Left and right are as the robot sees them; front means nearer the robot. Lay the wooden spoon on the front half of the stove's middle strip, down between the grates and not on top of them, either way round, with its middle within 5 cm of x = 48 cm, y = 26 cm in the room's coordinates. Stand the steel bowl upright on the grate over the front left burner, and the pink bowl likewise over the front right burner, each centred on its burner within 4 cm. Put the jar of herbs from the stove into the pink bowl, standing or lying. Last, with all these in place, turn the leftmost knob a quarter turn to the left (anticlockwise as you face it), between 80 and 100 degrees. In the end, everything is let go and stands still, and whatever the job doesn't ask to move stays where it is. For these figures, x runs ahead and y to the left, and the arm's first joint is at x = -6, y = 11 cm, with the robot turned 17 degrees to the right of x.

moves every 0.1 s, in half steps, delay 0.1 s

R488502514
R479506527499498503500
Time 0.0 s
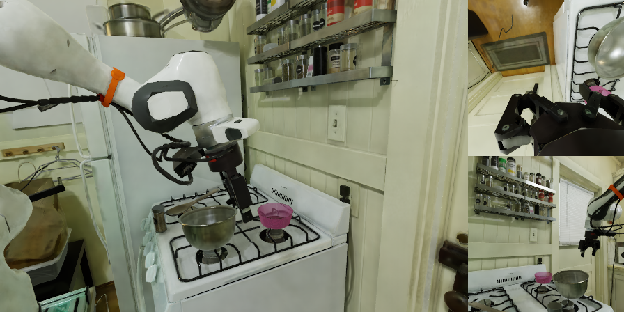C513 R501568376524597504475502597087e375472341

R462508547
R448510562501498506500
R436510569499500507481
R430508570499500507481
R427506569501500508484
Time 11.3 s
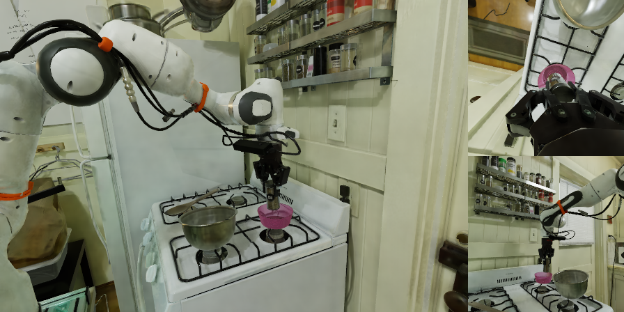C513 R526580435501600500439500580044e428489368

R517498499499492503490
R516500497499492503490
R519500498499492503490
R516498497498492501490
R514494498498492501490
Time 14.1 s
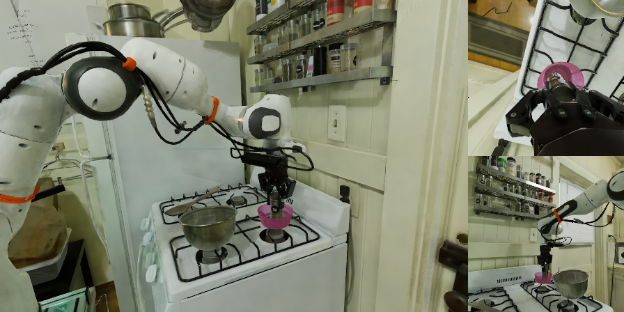C513 R529592436497600498435499576044e434495372

R506518504502504495490
R505514502500504496490
R503512501
R503510501500504496490
R503508503500504496521
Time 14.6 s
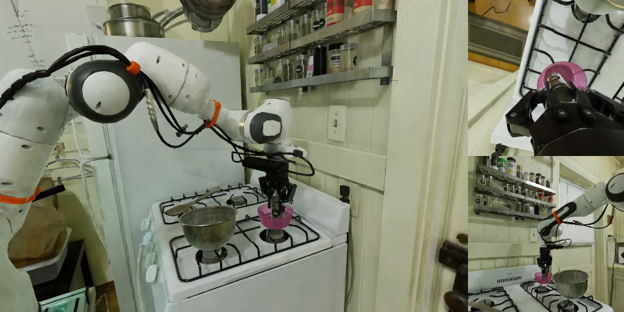C513 R530595436497600499435499576044e435497372

R503508503502504495521
R503506503502504495521
R503506501500504496514
R503490501500504496505
R500474500
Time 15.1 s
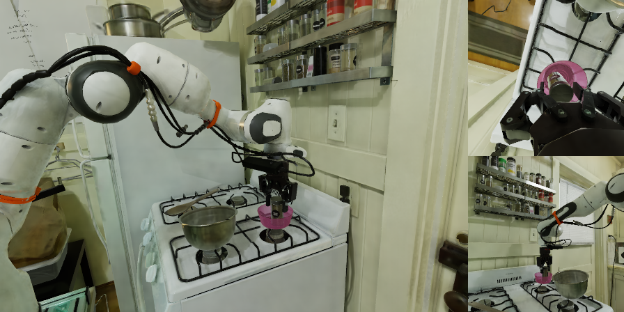C513 R530594436498600499435499576065e435496372

R499448498
R499426498
R486416504499500498500
R472418510498498501500
R449434524498496501500
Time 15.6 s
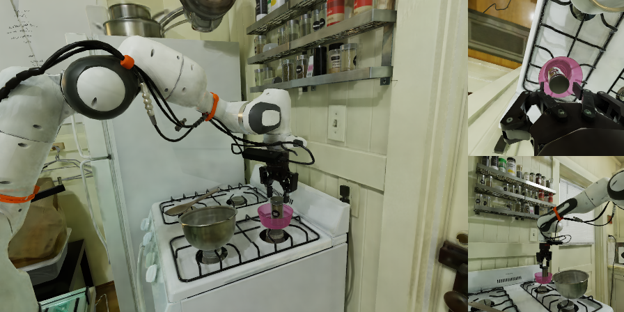C513 R531586437500600500435500576065e433495372

R434448535499494503500
R421468543499494503480
R412482543497494503480
R405494541497494503483
R403498538497494503493
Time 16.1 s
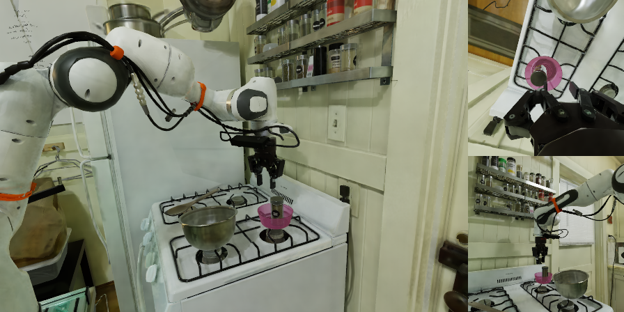C513 R523578445501600500432501573052e429491372

R405502537499494503500
R407504536498494501500
R409508537
R413510540500496500500
R413514540501494497500
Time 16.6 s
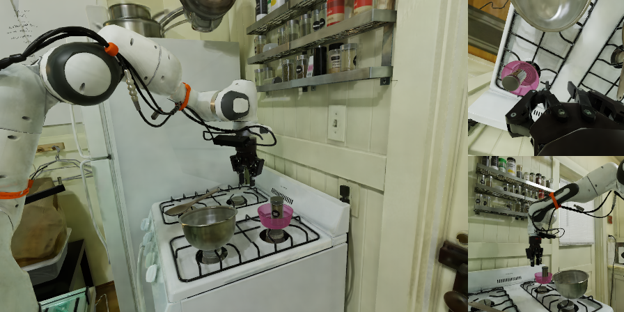C513 R506578457499600499427500569044e423488374

R415514541501494497500
R415516539501494497500
R416516538499494498500
R418518538499494498500
R421518539500494496500
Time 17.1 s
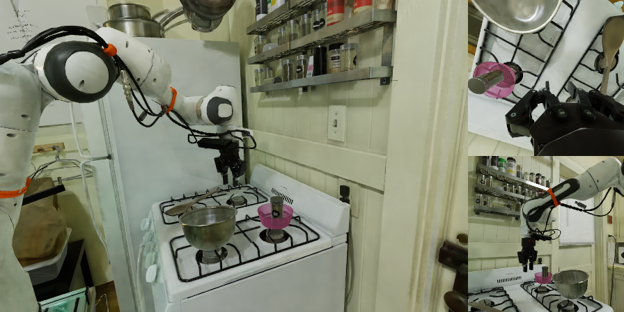C513 R491582467498600500424499565044e419487376

R421520539500494496500
R422520536500494496500
R424520535498494496500
R426522536498494496500
R427524538498492494500
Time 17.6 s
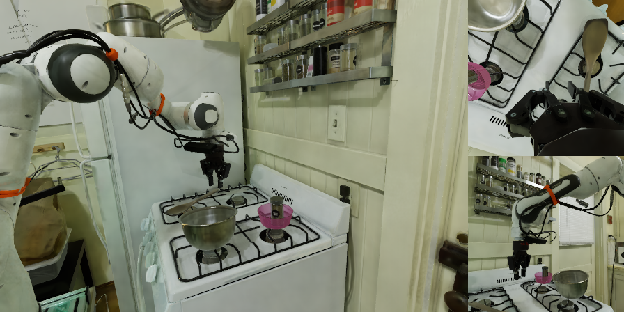C513 R476586477498600500421498561044e416487379

R429528542499492494500
R429532544500492496500
R433534542500494496500
R454526529
R461524526500498496500
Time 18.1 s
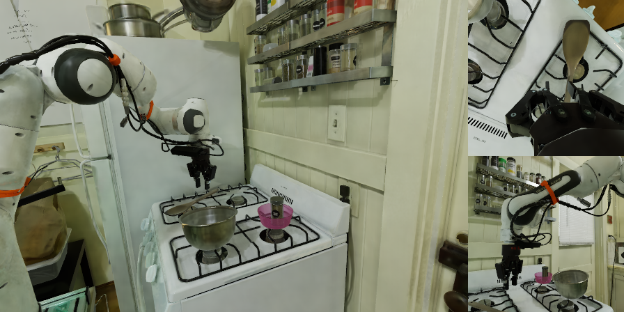C513 R462590486499600500417499556044e413487383

R468522521501498497500
R469520520499496498500
R471520519
R480516515
R484514513
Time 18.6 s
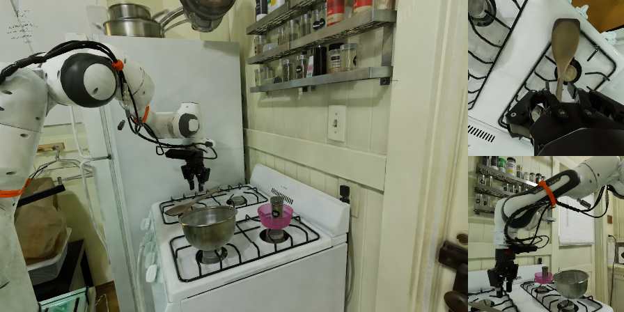C513 R456593490498600500416499554044e413488385

R488512514
R488512514500500496500
R488512514
R487512514501498497500
R488510514
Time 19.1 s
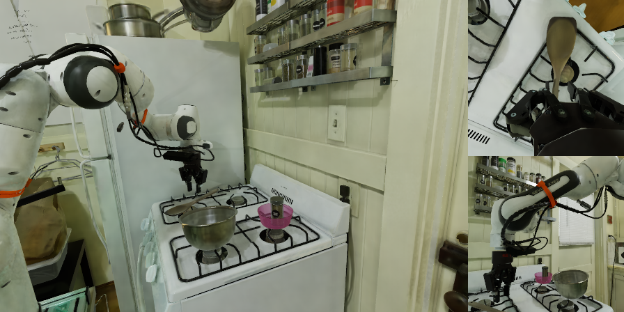C513 R453596492499600499416499554044e412489386

R493508509
R497504508
R501502506
R501502506
R501502506
R501502506
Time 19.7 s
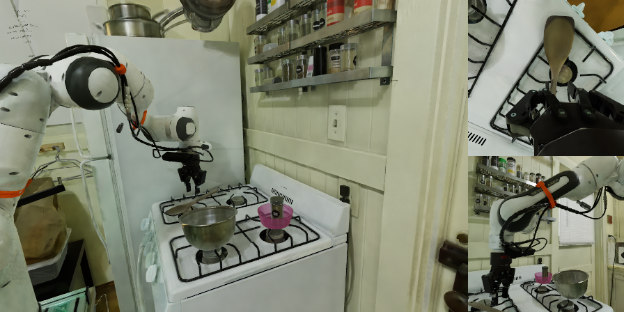C513 R452596492499600499415499553044e412490387

R500502504
hold
hold
hold
hold
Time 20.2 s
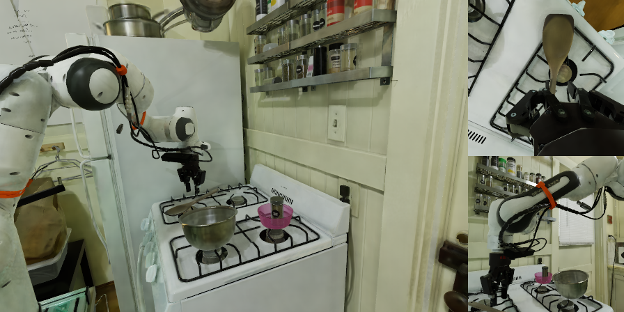C513 R452597493500600500415500553044e413490387

hold
hold
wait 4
R504514498500504500500
R507530495500506500500
R508544494500508500500
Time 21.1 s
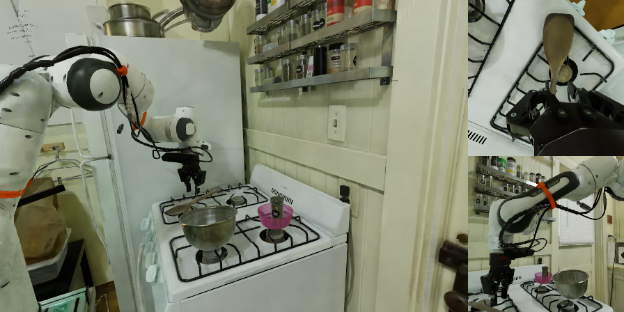C513 R452597493499600500416500554044e413490387

R508552492499510498500
R505550491499508498500
R502542490
R500530489
R500522489
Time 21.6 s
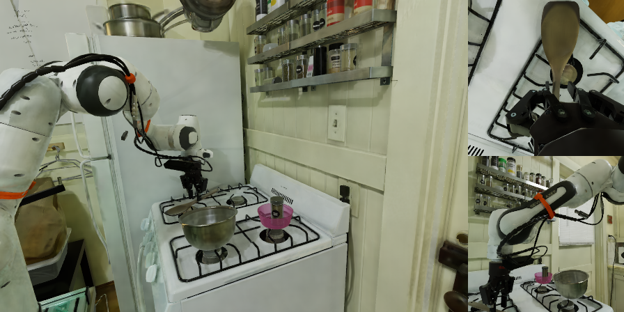C513 R453606494499600500418499557044e416493390

R500516489
R500514489
R500510489
R499510487
R499508487499500498460
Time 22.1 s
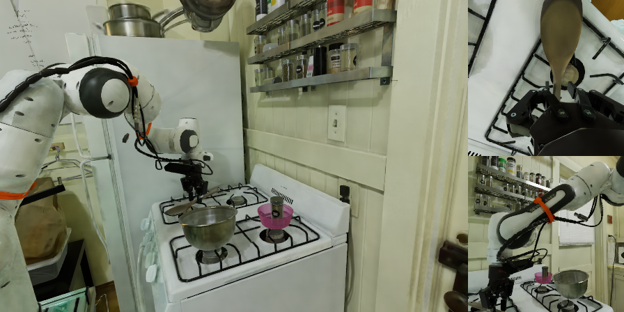C513 R453608494499600500418499557044e416494390

R499506487499500498460
R499506487499500498460
R497508488497500499469
R494508487497500499478
R494508487497500499478
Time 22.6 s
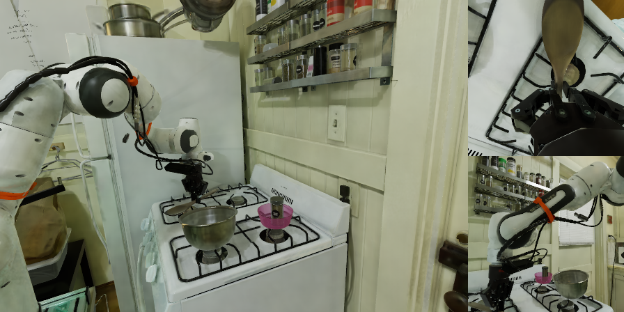C513 R454608494499600501418499557022e416494390

R495496485497504499478
R497484482497506499490
R502472464497516499490
R507460447497524499490
R511456425498532501490
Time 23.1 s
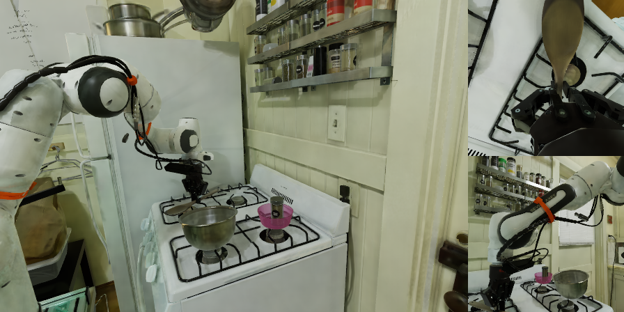C513 R454608493500600500420500561022e416493389

R512454412501536502490
R512462401501540502490
R513470399501542502490
R512478397503542501490
R511484399503542501490
